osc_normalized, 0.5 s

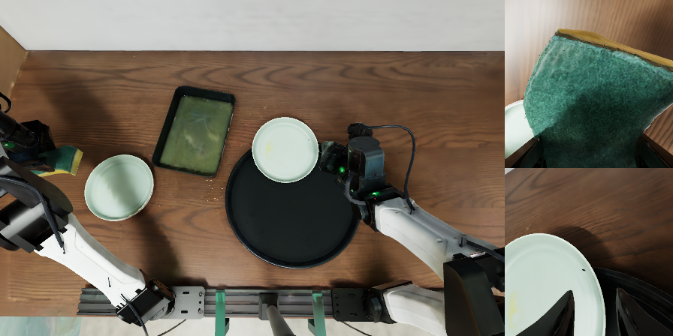R 375 -157 96, 77 18 -62, -10 -91 -39, 26. L 323 535 126, -5 -3 -100, 98 21 -5, 53. Camera 63 36 789, 34 1 -94, 1 -100 0

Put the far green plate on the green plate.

[-0.005, 0.011, 0.004, 0.003, 0.007, -0.004, 0.42, 0.002, 0.001, 0.009, 0.003, -0.002, -0.004, 0.12]
